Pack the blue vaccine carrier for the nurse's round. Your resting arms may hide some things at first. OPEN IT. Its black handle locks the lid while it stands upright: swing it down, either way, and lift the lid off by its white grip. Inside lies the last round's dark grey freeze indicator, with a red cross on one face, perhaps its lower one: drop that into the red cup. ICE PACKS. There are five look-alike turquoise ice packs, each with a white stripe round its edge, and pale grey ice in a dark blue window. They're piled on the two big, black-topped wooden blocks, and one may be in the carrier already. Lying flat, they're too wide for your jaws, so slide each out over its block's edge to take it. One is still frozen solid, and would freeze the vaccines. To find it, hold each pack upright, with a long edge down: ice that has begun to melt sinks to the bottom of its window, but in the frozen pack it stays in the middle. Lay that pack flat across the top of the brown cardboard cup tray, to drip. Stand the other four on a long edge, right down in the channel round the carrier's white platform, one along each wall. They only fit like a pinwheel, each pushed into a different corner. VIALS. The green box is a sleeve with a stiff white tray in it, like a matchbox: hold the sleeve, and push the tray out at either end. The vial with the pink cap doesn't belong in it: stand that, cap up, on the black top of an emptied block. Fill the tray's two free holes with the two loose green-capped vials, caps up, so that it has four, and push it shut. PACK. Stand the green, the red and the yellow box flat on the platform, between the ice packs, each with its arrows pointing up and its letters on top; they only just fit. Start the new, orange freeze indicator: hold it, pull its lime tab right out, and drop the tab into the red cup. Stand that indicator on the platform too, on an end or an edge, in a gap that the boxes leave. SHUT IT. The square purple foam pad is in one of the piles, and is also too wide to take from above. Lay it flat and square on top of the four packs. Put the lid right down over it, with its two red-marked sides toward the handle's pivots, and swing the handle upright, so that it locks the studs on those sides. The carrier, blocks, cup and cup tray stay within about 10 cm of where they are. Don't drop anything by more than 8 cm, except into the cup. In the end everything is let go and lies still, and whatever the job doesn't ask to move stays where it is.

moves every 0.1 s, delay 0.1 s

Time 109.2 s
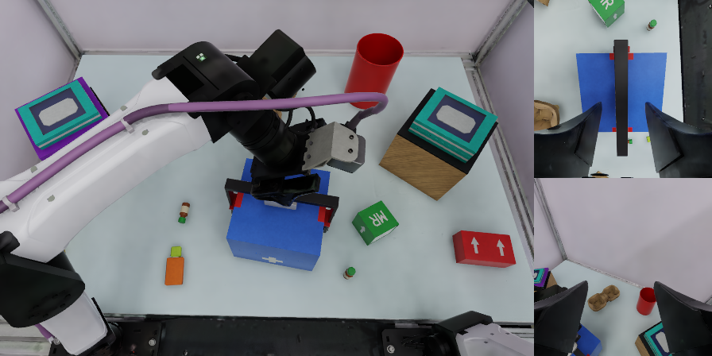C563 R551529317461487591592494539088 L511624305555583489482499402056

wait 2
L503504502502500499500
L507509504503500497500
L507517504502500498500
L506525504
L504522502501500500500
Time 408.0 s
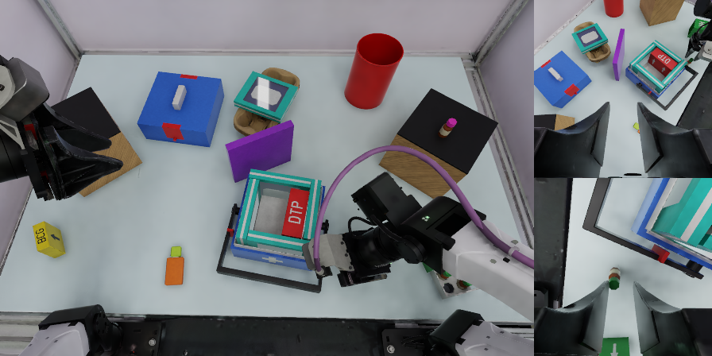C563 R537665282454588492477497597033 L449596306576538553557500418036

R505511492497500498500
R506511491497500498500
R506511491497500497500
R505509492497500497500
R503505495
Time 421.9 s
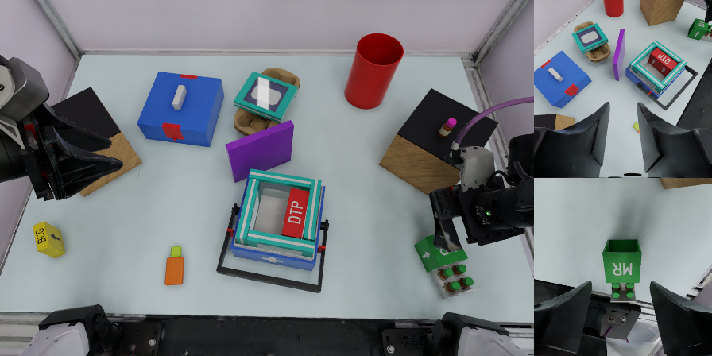C563 R586652294491595528597502525078 L449596306576538553557500418036

R500498503
R500498503
R500498502
R500499501
hold
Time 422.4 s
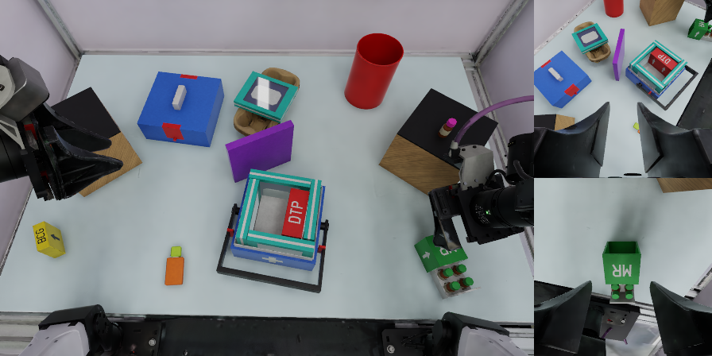C563 R586652295491595529597501526078 L449596306576538553557500418036

hold
hold
hold
R502509502501500499500
R503518504503500499500
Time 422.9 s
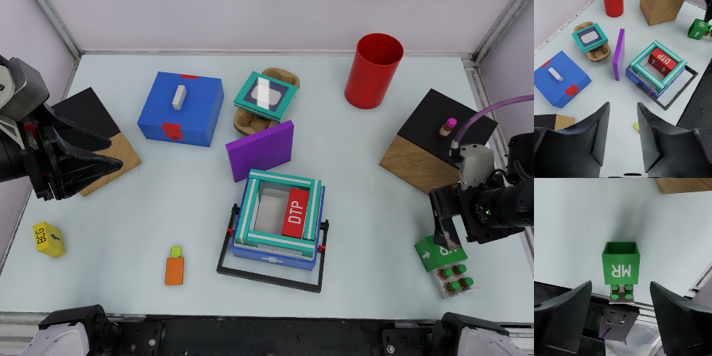C563 R586652295492595530597500526078 L449596306576538553557500418036

R503527502
R502536496
R502536494
R502534494498500500500
R501528493498500501500
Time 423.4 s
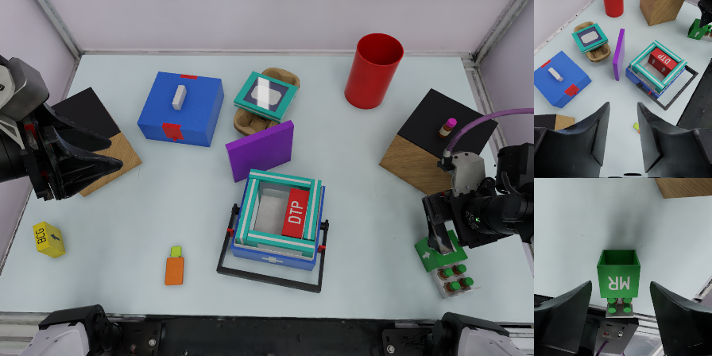C563 R586659296492594533596499527078 L449596306576538553557500418036

R501525490496501501500
R500520490496501501500
R500516490495501502500
R500514491496501502500
R500513490495501502500
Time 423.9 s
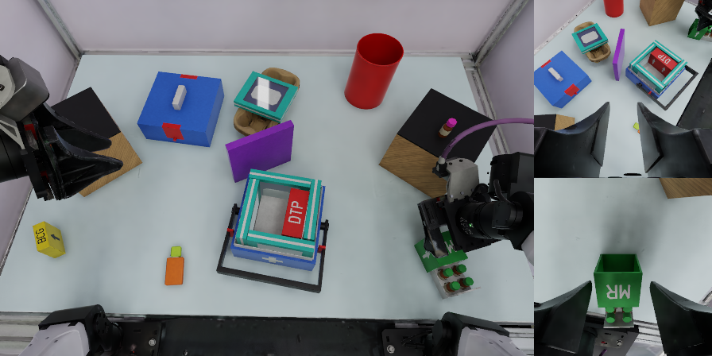C563 R586663296493594534596498527078 L449596306576538553557500418036

R500513490495501502500
R499513489495501502500
R499511490496501502500
R498507494
R499502498
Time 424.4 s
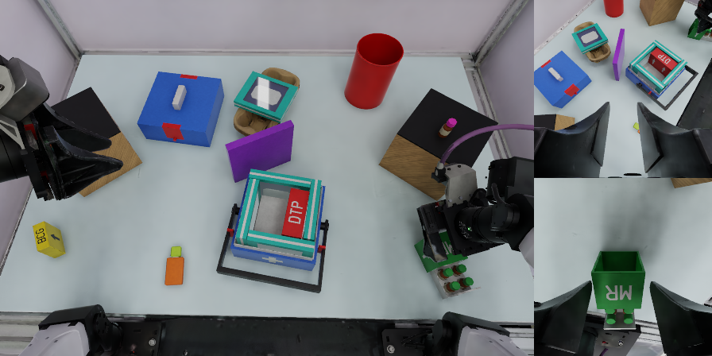C563 R587666293492595530597500526078 L449596306576538553557500418036

hold
hold
hold
hold
hold
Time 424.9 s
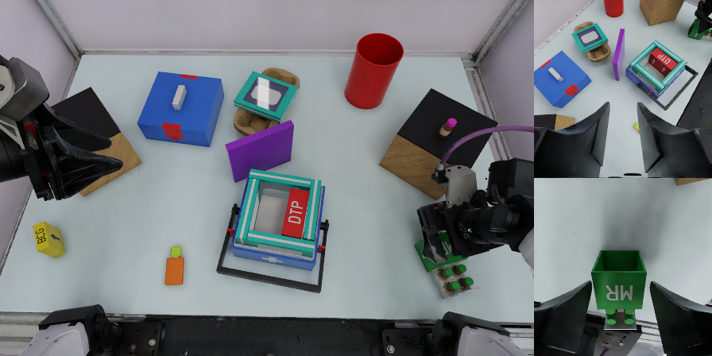C563 R586667293492595530597500526078 L449596306576538553557500418036

hold
hold
R500500500500500500460
R500500500500500499460
R500500500500500499460
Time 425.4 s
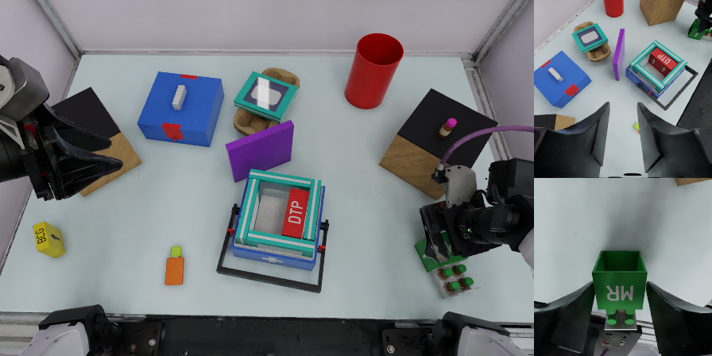C563 R586667293491595530597501526064 L449596306576538553557500418036

R500500500500500499460
R500500500500500499460
R500500500500501499460
hold
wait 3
R500488498499501500490 L507500505502496499484
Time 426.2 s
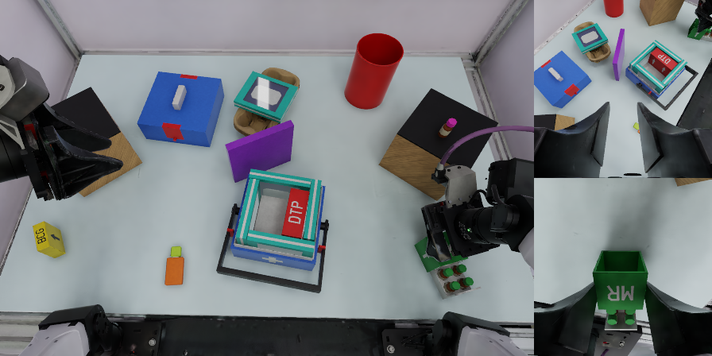C563 R586667293492595530597500526060 L449596306576538553557500418036

R500477496 L515499509504491498484
R500463497498506500490 L538504507506488495488
R501449502499511500490 L554505505508484491500
R503452516503529500490 L567511504507484489500
R504462524506545500490 L569514509506482487500
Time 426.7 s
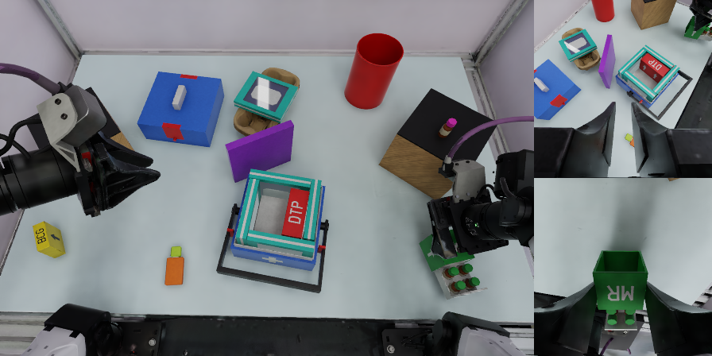C563 R586659293494595530598500520060 L465602301579535551554502416020

R503480522504556502490 L569515513506480486500
R504490523504561502490 L570518514505480486500
R506494522503561502490 L570517512506480486500
R506494523503558500490 L570513510507482484500
R506491522504550499490 L571508508507483482500
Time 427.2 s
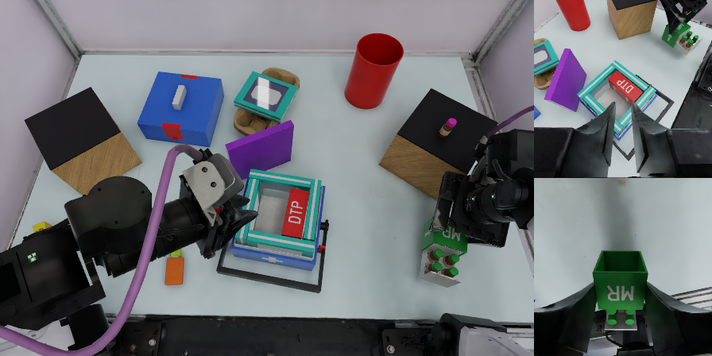C563 R586656298511596527592500461060 L498618294579532552554501416020

R505490521504541499490 L573500506508484480500
R505491516504530499490 L574502504507486480500
R505491512503521498490 L574509501506487482500
R504492508502511498490 L574510499505488482500
R503492506501505498490 L576507499505489481500
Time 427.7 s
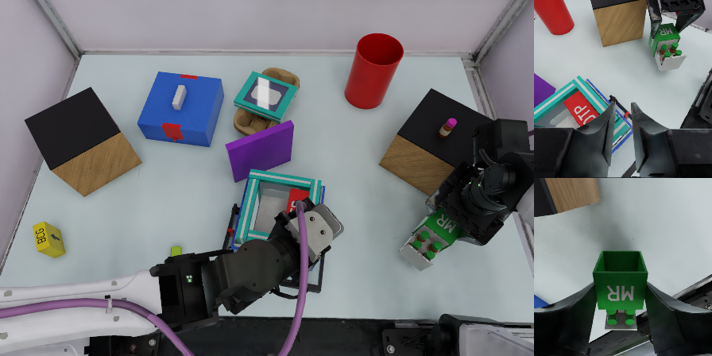C563 R586657302521595521568501427060 L530638289577527558560503420020

R504492505 L574508498505489482500
R504491505 L570512498505490484500
R504491505 L560511498504491486500
R504491505 L550510498504492488500
R504491505 L531506501502493491500
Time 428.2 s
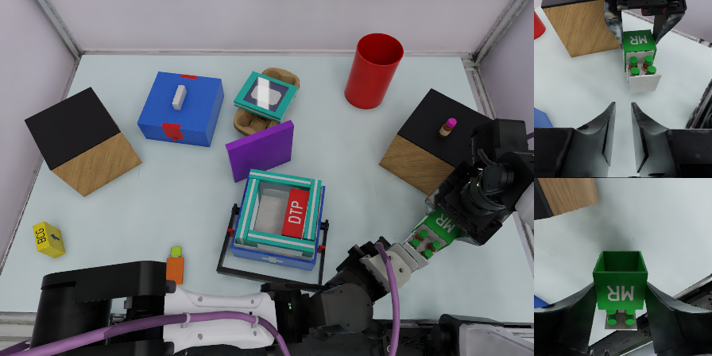C563 R586657302521595521567501426060 L555652284576520562562503422020

R504492504 L519504503502494494500
R503494503 L507497505501494495500
R501497500 L503491506501495495500
L501489506501495495500
L501488506501495495500
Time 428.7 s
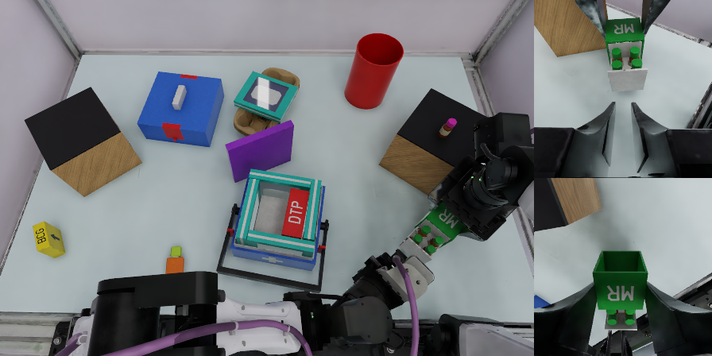C563 R587655303523595521567500426060 L561657283576518563563503423020

L501488505501495495500
L501488505501496495500
L501490504501496496500
L501494504500497497500
L500497502
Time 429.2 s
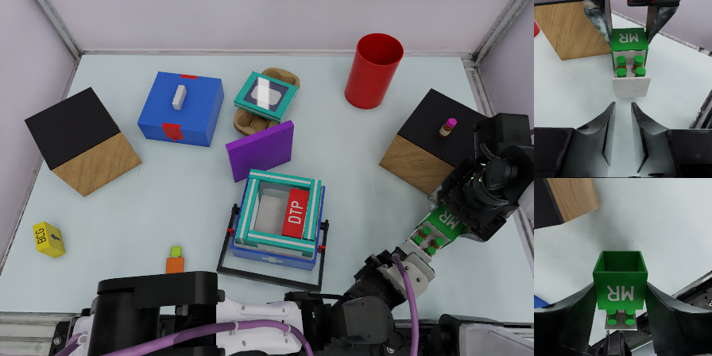C563 R587655303523595521567500426060 L562654284574514566566501425020

hold
L500503499
L500503499
L500503499
L500503500
L500502499
L500502499
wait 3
L505500505
L511499510
L515499513
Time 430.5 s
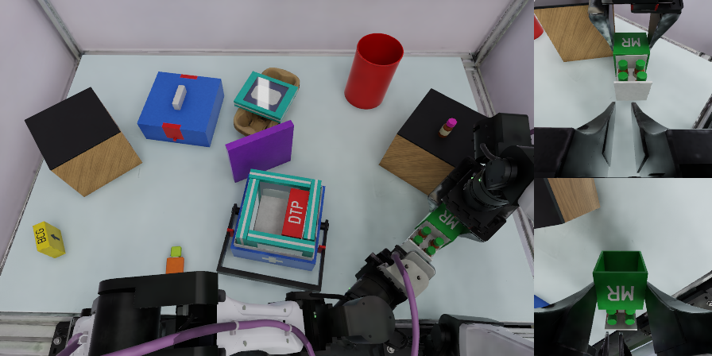C563 R587655303523595521567500426060 L562653285573513567567500426020

L515500516
L511503519
L511503518
L511503517
L512502516
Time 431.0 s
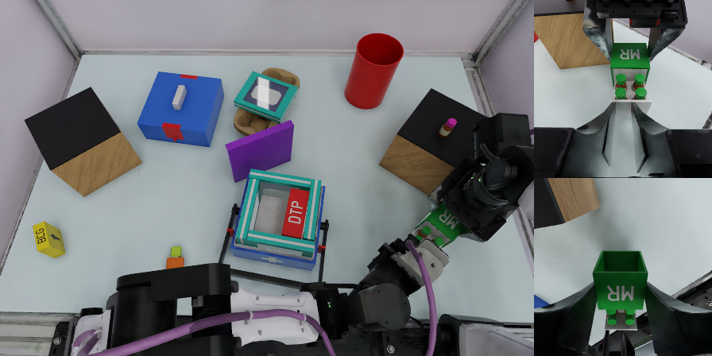C563 R588655303524595522567500426060 L568653289573513567568499427020

R499501498 L513501516
R497502496 L513500517
R497502495498500502490 L513499518
R497502495 L513499518
R497502495 L512499517
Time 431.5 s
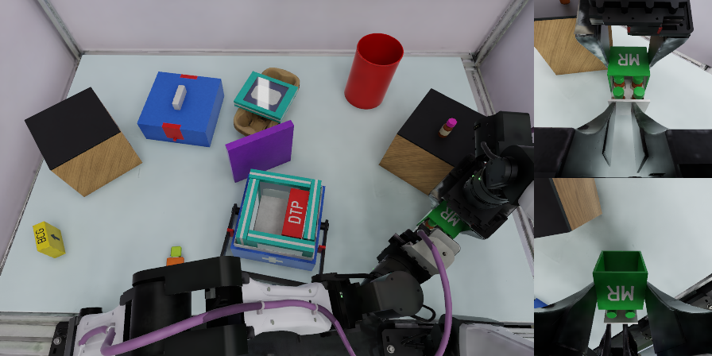C563 R588655304525594523567500425060 L573654294573514567568499427020

R498502495 L510499516
R498502495 L509499514
R498502496 L508499514
R498501497 L506500513
R499501498 L504502513
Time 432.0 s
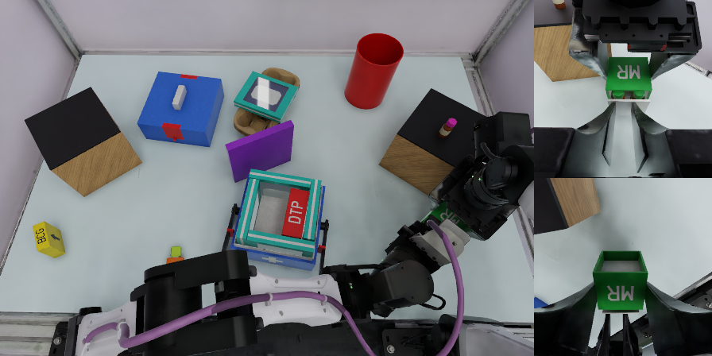C563 R588655303524595522567500426060 L577653296573514567568498427020

L502502511
L500502510
L500501509
L499501509
L499501509
L499501509
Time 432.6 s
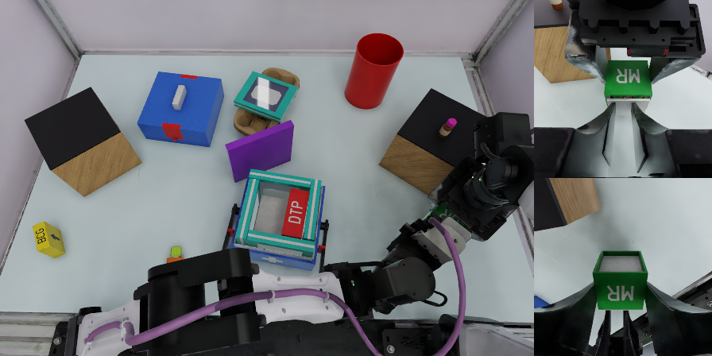C563 R587655303524595521567500425060 L577654297573514567567498426020

L499500509
L499500507
L498500506
L498500504
L499499503
